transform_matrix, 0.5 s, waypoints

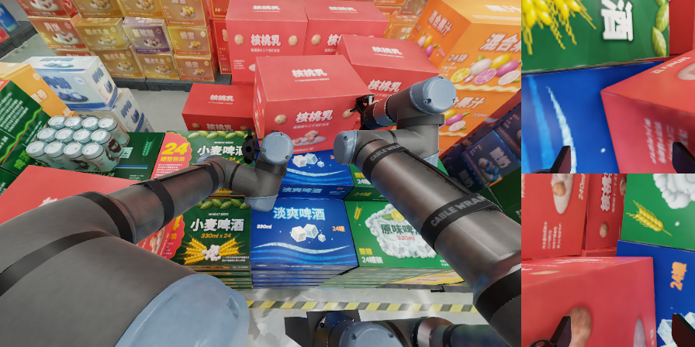R 624 -369 1178, 60 4 -80, -80 -5 -60, 87. L 584 -88 1073, 60 -7 -79, 79 -8 61, 87. Camera 90 -10 1671, 56 -4 -83, -4 -100 2
right matrix: 0.070 -0.798 0.598 0.624 -0.998 -0.055 0.044 -0.369 -0.002 -0.600 -0.800 1.178; gripper: 0.087
left matrix: 0.108 0.789 0.605 0.584 0.994 -0.085 -0.067 -0.088 -0.002 0.609 -0.793 1.073; gripper: 0.087

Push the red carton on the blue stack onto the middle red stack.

right matrix: 0.070 -0.800 0.596 0.623 -0.998 -0.055 0.044 -0.369 -0.002 -0.598 -0.801 1.177
left matrix: 0.110 0.791 0.602 0.589 0.994 -0.087 -0.068 -0.086 -0.001 0.606 -0.796 1.060
